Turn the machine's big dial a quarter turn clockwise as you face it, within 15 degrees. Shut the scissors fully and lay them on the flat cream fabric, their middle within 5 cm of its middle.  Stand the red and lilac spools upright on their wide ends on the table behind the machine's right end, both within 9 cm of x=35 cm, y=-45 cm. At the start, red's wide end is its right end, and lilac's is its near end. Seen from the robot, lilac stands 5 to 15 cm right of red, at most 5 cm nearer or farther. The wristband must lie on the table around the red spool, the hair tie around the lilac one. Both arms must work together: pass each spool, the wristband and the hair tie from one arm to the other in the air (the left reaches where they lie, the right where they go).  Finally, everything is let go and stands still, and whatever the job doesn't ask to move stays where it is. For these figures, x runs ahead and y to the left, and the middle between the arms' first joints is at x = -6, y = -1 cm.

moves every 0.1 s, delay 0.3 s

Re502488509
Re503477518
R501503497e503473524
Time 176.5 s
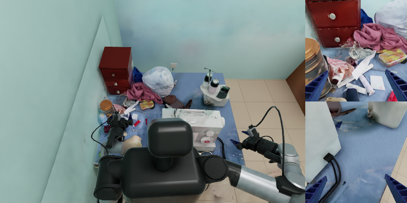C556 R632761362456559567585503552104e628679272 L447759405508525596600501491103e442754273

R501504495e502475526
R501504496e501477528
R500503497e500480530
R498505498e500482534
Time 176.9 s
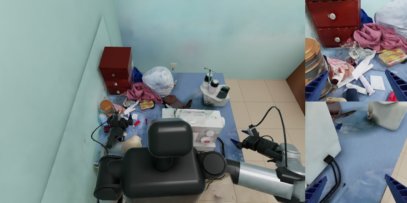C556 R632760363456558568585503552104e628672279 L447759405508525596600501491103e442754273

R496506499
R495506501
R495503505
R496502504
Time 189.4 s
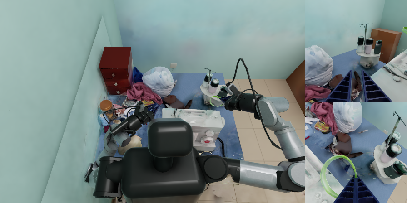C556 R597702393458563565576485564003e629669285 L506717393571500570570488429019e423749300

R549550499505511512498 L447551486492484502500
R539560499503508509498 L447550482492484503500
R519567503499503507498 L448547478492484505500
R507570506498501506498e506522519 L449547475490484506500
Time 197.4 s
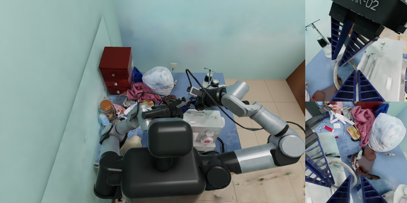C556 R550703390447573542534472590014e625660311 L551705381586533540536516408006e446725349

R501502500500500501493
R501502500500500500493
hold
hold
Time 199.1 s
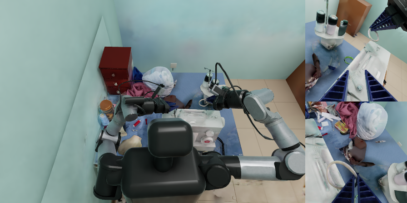C556 R578702392447567552554479582007e630670296 L533705386590532529542453422030e436730344

R570524502502514511494 L465532523462482491500
R561539503501513509494e499510489 L466537516462481492500
R554549504501512508494e500508496 L467539512462480492500
R541563503497510506494 L468542507463479493500
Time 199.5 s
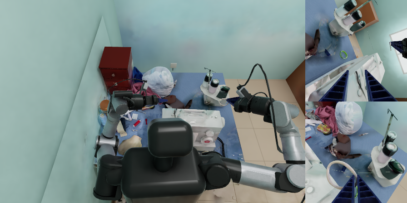C556 R608706393449557565571486568007e631678286 L519714398588534532544415472030e433734339

R532569504495509504494 L468543504464478494500
R519571507493506502494 L468544501465477495500
R514573508491506500494 L468544499466475495500
R509574507489506498494 L468545497468474496500
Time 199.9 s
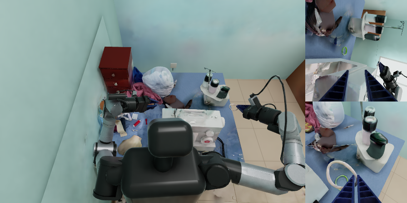C556 R628727395455553572582493557007e631683286 L506730402583543536532411533030e430740331

R507574506488506496494e501505533 L467545495469473497500
R504570505488505495494e500509532 L465545494471472498500
R504567502487505494494 L464546493473471500500
R500549502490504496494 L465546493475468501500
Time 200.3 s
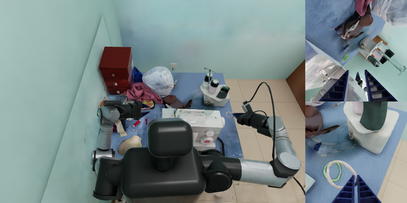C556 R634758398462563568587499549007e632687295 L493747402572556541504438578030e429745322

R498532503494503497494 L467545493477467501500
R500514503498502498494 L475541494480467501500e502506483
R498504502 L480538496482467502500e502504489
R499499502 L489527497488476503500
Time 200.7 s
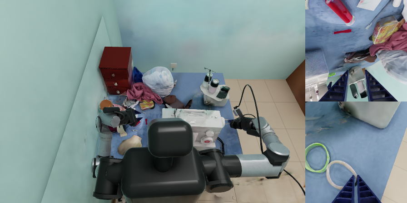C556 R635781398472575559590500543007e632692305 L478766400552572545463472589030e429749314

L496518497491484502500
L499509499496492500500
L500503500e494498501
L499502499e492497500
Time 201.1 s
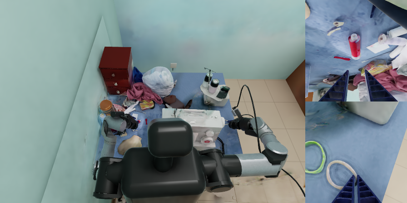C556 R635784399473577559591499542007e631694306 L471779399532584545430489570030e432751310

L498503498
L499502499
hold
hold
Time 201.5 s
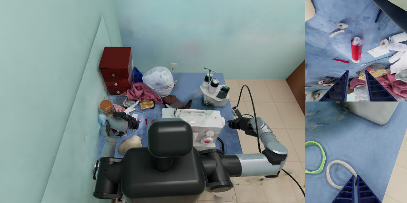C556 R635784399473576559591499542007e631694307 L471780399530584545427490568030e432751310

R499510500 L499508501496500505500
R499520499 L499516502494500509500
R499521498 L502519505494501511500
R501515499 L502522505493501511500e497489524
R501507500501499500514 L504518506495501506500e494490518
R501503499500499500514 L502514507498501503500
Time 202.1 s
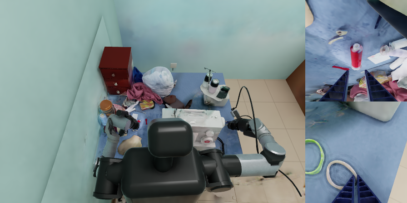C556 R635788399473576559591500542007e631697307 L470785399523589540428488568030e432750314

R503490494500500500511 L501509504
R505480488 L501504503
R507476487 L500502500500500500495
R505478487 L500502499500500500495
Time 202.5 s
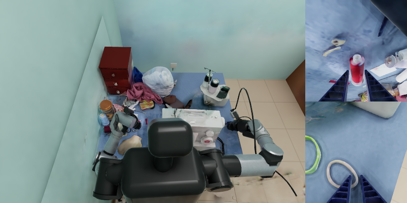C556 R635790399473576559590499543019e631699307 L471792401516593534429487569030e432748319

R503488492 L500502499500500501471e493497501
R502496497 L499501499500500501473e492496502
L498494498501501498481
L498486497502500495481
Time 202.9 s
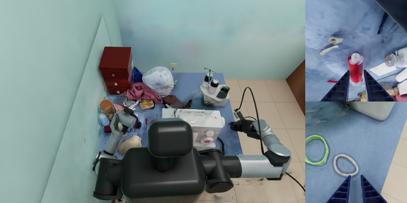C556 R637782394473576559590499543019e632691303 L472792402516592535429486569023e431748319

L498482499504499495481
L499483499504500496490
L500490499502500497490
L500496501
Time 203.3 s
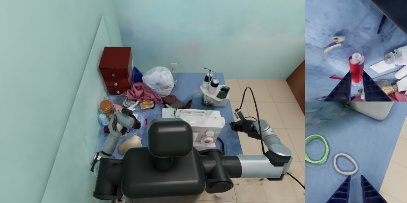C556 R637782394473576559590499543019e632690303 L471789401520591536429488569020e429747318

hold
hold
R496489501501499502517 L508493504502505505490
R492478502503498504517 L515488508503510510490
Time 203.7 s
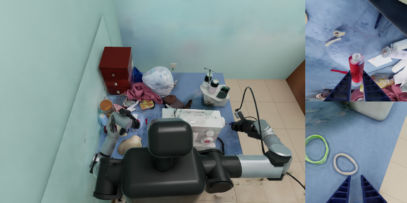C556 R637781394473576559590499543019e632690302 L471786400522590538429488569020e428747317

R488459504505497506509 L529478515507520513490
R483448504506496508500 L536473518510528514490
R481439505505495508500 L539467518512534512490
R479438503503494509500 L539465516512537511490
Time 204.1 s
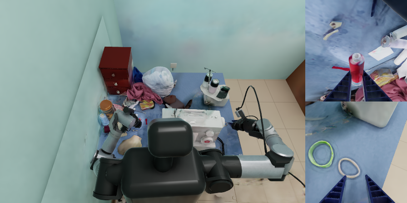C556 R635775394468573561590502544035e632687301 L475783402518590539438480576020e429745322

R477435503503494508500 L537463515513537510490
R478435502503496508500 L536463513514537509490
R475436500502496507500 L534463512515537509490
R473437499501496506500 L534463511515536509490
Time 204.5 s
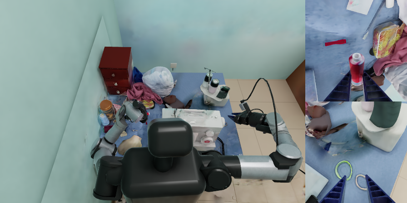C556 R626750396455564562585510551036e632677298 L491770409524587543487459590020e431736335

R465440500500495505500 L535462509515536508490
R460444501500494505500 L535462507516536508490
R450453504499492506500 L534462506517535508490
R444461507498492506500e497484516 L535463504518535508490
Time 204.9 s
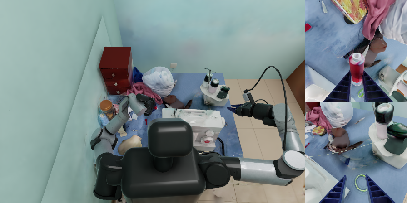C556 R615724396445558560581519556036e631674294 L506756413537582544541443572020e433726346

R438469510497491506500e495481523 L537463501519534508490
R438476511496490506500 L540464497520533508490
R440485512496490507500 L542466494521532508490
R444491513496492507500 L543468491521532508490
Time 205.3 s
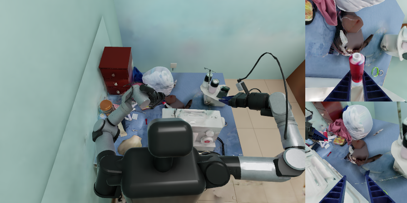C556 R594706397434554552572527563036e630670298 L520741414550577540575438524020e438715353

R460500510495494504500 L544469488522531508490
R473505508496496503500 L545469487523530508490
R490505505 L543472486522528508490
R499504502 L540474486522526507490
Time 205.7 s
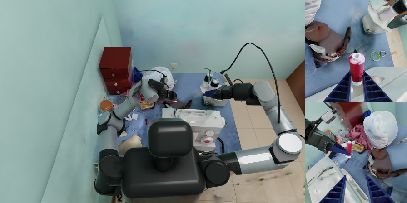C556 R570700402423550540560538570036e627664310 L538728411560572536580450467020e447705358

R502501501 L529481490516518505490
R502501501 L520487492511512503490
R501501501 L509493497505506502490
L503497499
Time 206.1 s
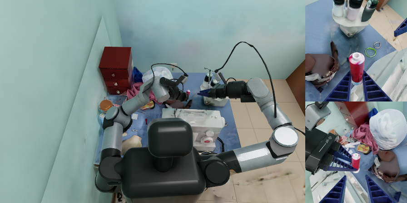C556 R565700403421549536558541571036e625662314 L555717406566568533562475426020e456697360

hold
hold
hold
hold
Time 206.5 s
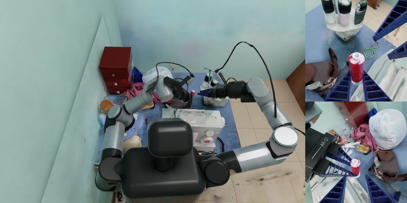C556 R565701403421549536558541571036e625662314 L558715404567567532556482419020e459694360

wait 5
R493504503
R486508506
R480512506
R479513507
R482512506
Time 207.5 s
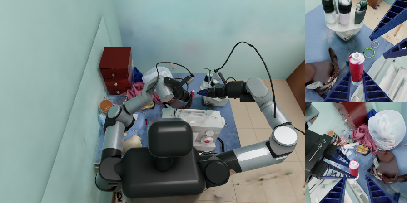C556 R564701405421549537558541570036e625662315 L558714404567567532556482419020e459694360

R487509504
R493506502500501500491
R496503501500501500491
R499502499499500500468
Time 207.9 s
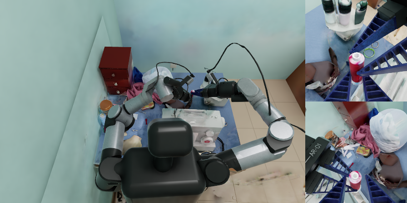C556 R556706408421549537558541570036e623661319 L558714404567567532556482419020e459694360

R500501499500500500472
R500500499500500500481
R500501499500500500481
R500501499500499500481
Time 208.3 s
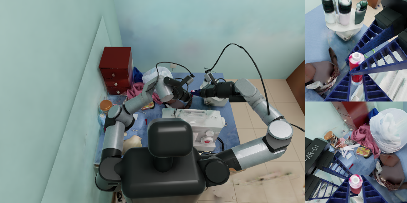C556 R555707408421549538559541570020e623661320 L558714404567567532557482420020e459694360

hold
hold
hold
hold
L500500500500500500514
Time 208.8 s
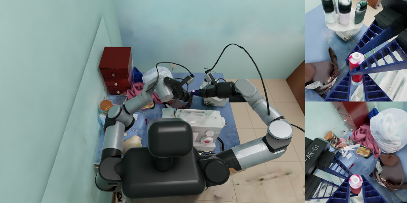C556 R555707408421549537558541570020e623661320 L558715404567567532556482419020e459694360

L500500500500500500513
L492492496500500500510
L484484493
R511494499501501498490 L484487497500499495500
R521489496503501497490 L487494501499499490500
R538479493506502496490 L481512516498495484500
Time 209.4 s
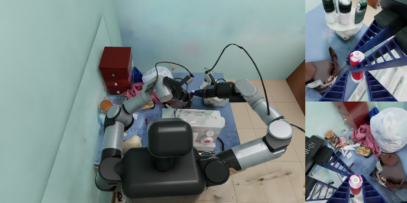C556 R555707408421549537558541570020e623661319 L556713403567567532557482420031e457694360

R549473489508503494490 L476523530498491479500
R558471487510504494490 L465536538498487480500
R560474485511504494490 L458538540499484482500
R564485483512505494490 L453542537500480486500
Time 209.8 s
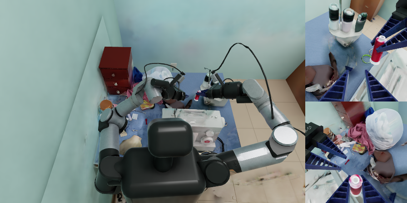C556 R566703405425552540561534571020e626663313 L550711408576554536556472422031e447703358

R564493481513505495490 L452544532501478488500
R560512482512505497490 L451545519501478492500
R555527484512505498490 L447548512499477496500
R543547488509505500490 L447546501498478500500
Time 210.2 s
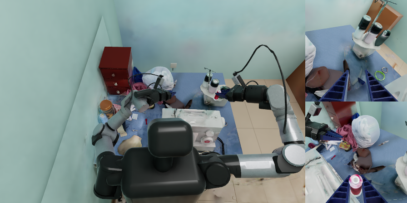C556 R592696398432551553568516572020e630669299 L532726424575535556566458437031e434724347

R532558492507504501490 L445545495496479502500
R518566498505503501490 L444543489493479504500
R511568503504504502490e501516501 L443543486490479506500e508524464
R501569506501503502490e502515508 L445540483487480507500e510518472
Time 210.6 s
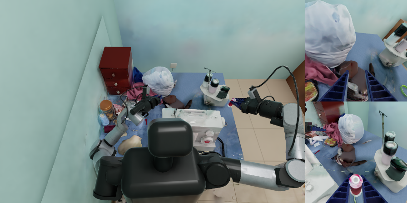C556 R612709393437544564572502569020e631678288 L510744429554532578582456462031e430740330

R497571507499504501490 L443539481485480507500
R489567511498504500490 L443536480483481508500
R485567512496505500490 L444537479481483508500
R480561512496505499490 L448534481479485506500
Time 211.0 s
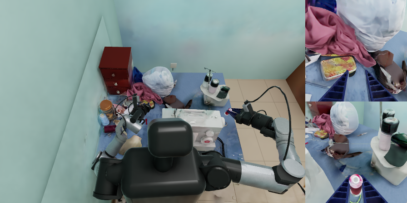C556 R616737394440540569575499566020e632686288 L486761424525549584592462495031e431748318

R477556511495505498490 L451533483477487505500
R480540508496504498490e499512511 L466523491482491503500
R486527505497503498490 L478517496486495501500
R493513502 L490509498492498500500
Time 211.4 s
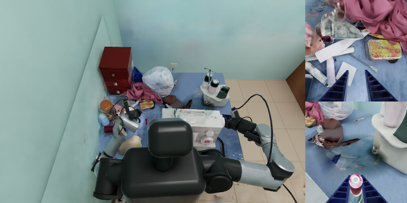C556 R611763399446545572580500560020e632697292 L464776415500573569593475526031e431748318

R496503501 L495503500
hold
hold
hold
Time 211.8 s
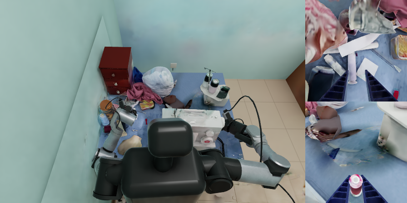C556 R607773400450549572582500557020e631700295 L456782413495583556591481536031e431745323

hold
R500508501 L499506501496500506500
R500517501 L498511504493500512500
R500518500 L500516507491501516500
R500514500 L498519508490501518500
R501508500 L497518507493500512500
R500505499 L496515507497500505500
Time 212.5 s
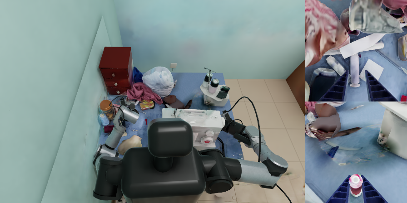C556 R606777401450549572582500557020e631703296 L455785414485585550593494537031e433743328

L496511504
L499506502e495496503
R500500500500500499517 L500502500500500500491e494496503
R501500500500500499517 L497501498500500501491
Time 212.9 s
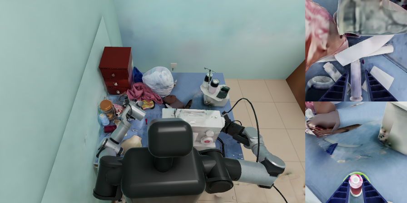C556 R606780401450549572582500557020e630705296 L453791417473586543592510537031e438740335

R506497491500500500514 L498501498500500500472
R512494482 L499501498499500500476
R515491480 L500495498501500498484
R514490481 L502488497503500496484
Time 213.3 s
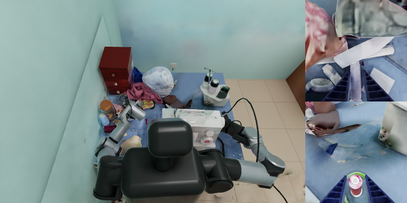C556 R607780400450549572582500557035e630705296 L453792417473586544592510537020e437739336

R508494489 L502485497503500495484
R503497497 L503486496503500495490
R500498501 L501492498502500497490
R500498501 L500499498e494498500
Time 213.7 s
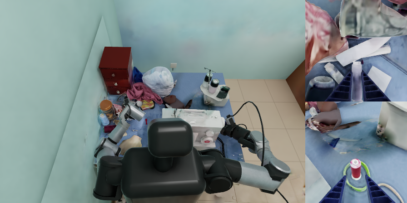C556 R612777393450549572582500557035e631702290 L454788417477586546593506537017e435739334

L499501499e496497501
hold
hold
hold
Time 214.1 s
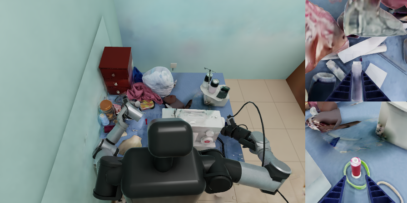C556 R612777392450549572582500557035e631701290 L454786416480586547593502537017e433739333

hold
R503488502500499502500 L507496495504499494490
R505477503501499503500 L514491489507499488490
R509459505502498505500 L529482484509502483490
R510447505502497508500 L543472485511505480490
R511436507503497509500 L552462492511510480490
